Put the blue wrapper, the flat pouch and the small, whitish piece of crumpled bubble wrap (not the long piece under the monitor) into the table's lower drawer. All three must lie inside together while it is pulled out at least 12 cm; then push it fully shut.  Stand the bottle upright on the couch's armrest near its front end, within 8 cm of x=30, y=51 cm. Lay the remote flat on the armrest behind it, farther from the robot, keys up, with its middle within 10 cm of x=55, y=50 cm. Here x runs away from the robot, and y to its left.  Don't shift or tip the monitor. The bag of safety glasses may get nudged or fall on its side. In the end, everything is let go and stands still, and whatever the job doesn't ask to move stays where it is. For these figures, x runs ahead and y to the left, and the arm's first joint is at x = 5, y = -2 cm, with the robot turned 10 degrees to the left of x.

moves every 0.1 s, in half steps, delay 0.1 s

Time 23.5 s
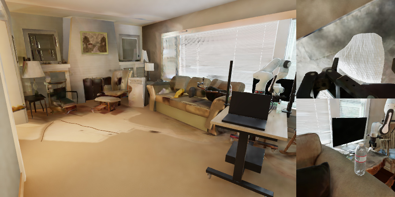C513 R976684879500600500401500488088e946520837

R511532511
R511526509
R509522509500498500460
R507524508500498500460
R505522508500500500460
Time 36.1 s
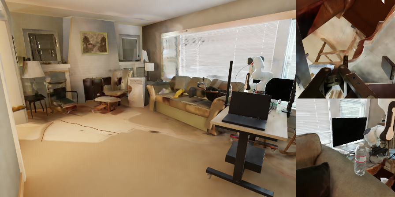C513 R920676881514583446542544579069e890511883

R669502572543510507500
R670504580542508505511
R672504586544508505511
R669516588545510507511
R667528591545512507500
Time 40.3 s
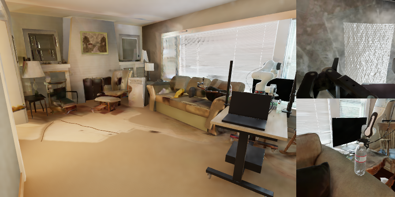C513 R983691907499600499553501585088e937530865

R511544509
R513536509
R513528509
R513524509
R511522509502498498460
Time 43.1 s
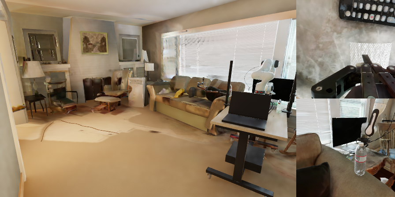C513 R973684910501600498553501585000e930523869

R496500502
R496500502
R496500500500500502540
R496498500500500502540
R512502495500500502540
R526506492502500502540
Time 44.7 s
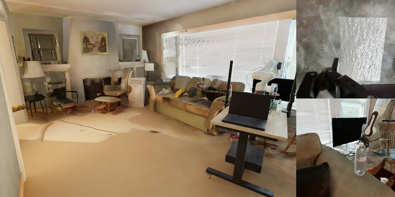C513 R986688907501600502553498585088e938529863

R496500498496498504500
R496500496494500504500
R498500496
hold
hold
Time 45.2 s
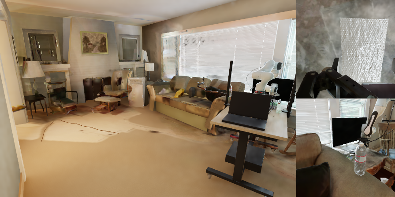C513 R986688907499600500552500585088e938529863

hold
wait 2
R500510500
R500520498
R500530498
R502536498
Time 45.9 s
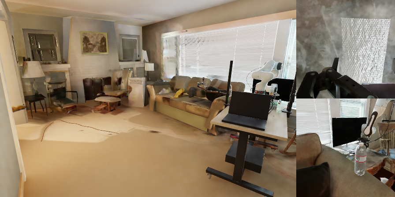C513 R985689907498600499552501585088e938530863

R504536500
R506534502
R508530503
R510528503
R510528505504502496500
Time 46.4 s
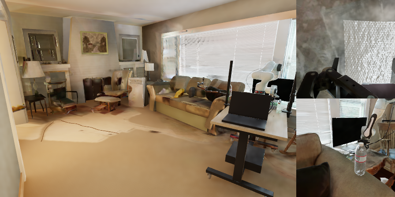C513 R984695906497600499552503585088e939534864

R510528505504502496500
R512522505504502494500
R500500500500500500500
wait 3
R500496500502500496500
R500490502504500494500
R502490504504500494500
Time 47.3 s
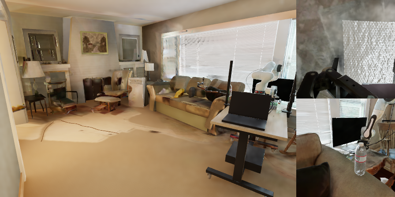C513 R985697906497600498552503585088e940536865

R505490508504502494500
R505490508502502494500
R505490508502500494500
R505490508502500494500
R504490506502500494500
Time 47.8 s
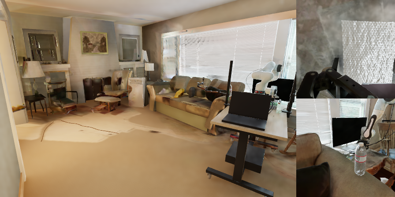C513 R985697907497600499552502585088e940536865

R504492506502500494500
R504492506502500494500
R504492502
R502492498
R500494496
R498494494
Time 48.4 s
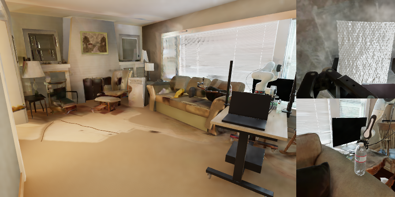C513 R986696908500600499552500585088e939536866

R496494494
R496494496
R498496498
hold
hold
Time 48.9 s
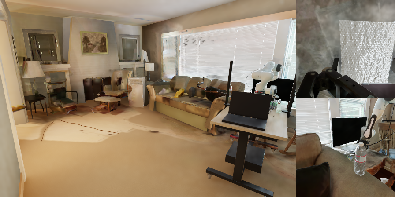C513 R985695907500600499552500585088e939535866

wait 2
R500504502
R500506502
R500508502
R500510502
R500514502
R500516502
R500516502
R502516502
R502516504
R502516504
R502514504
R504512506
R507508508
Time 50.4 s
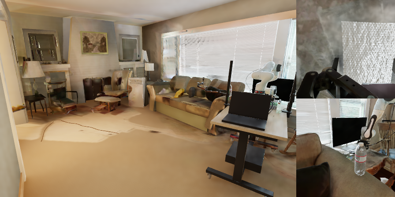C513 R985697907500600499552501585088e939536866

R506504506
R504502504
hold
hold
hold
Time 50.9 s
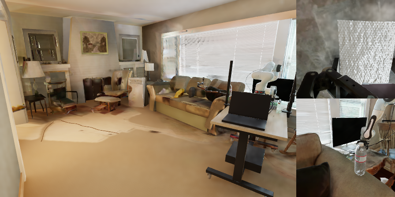C513 R986697908500600499552500585088e939537866

hold
R498500500500500502494
R498500500500500502494
R498498498500500502489
R494500494500500502494
R494500494500500502489
R492502495500500502494
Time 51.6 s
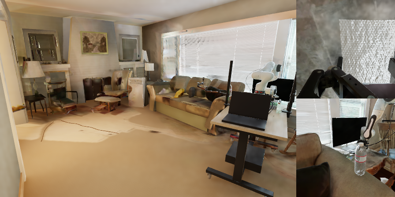C513 R986696908501600500552500585076e939536866

R492502495500500502460
R489496493500500502460
R491496493500500502460
R489496493500500502460
R489496493
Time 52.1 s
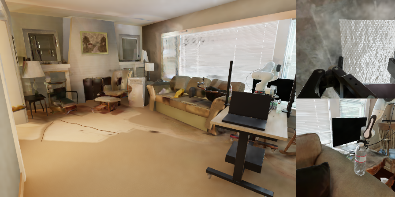C513 R986696908501600500552500585074e938535866

R491496493
R489496493
R489496493
R491496493
R491496493
R492472495
R494446496
R468414494496502500490
R437382488492504501490
R382388478488506501490
R337404465484506503490
R308428455482508503490
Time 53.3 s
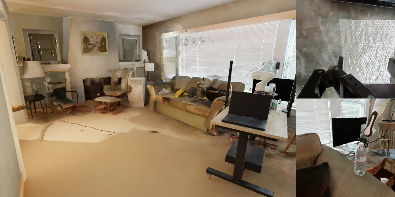C513 R977685910501600498554501584074e931526868

R302444450482508501490
R306452449486508499490
R312454451486508499490
R316456451488510499490
R320454452488510499490e373434517
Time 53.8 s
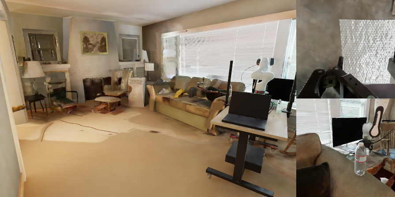C513 R941682905500599487557511581074e912515876

R322454454488510497490e372438511
R323456458488510497490
R321456460490510497490
R325458458490510499490
R325460458490510499490
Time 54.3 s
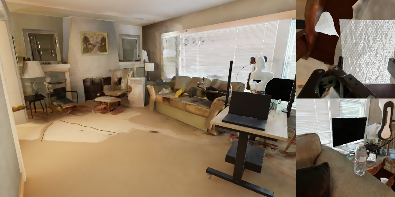C513 R907680901501598479561516577074e891510881

R325462458488510501490
R337486459486510501490
R349510458484510503490
R393552461484508503490
R432588467486504505490e470584558
